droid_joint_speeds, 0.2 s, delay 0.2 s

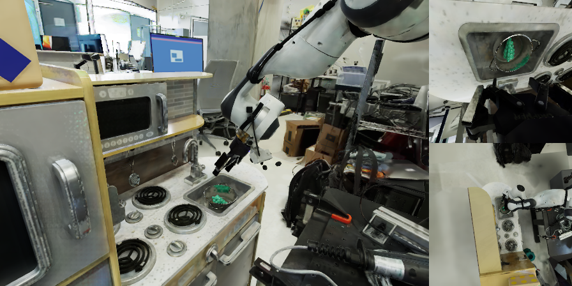R joints -24 67 7 -81 50 160 -71, 713 -206 67, 41 23 -88, -10 97 21, 88. Camera 248 398 484, 60 -72 -36, -75 -66 5

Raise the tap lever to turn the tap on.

[0.06, 0.13, -0.07, 0.27, 0.95, -0.17, -0.83, 0.00]
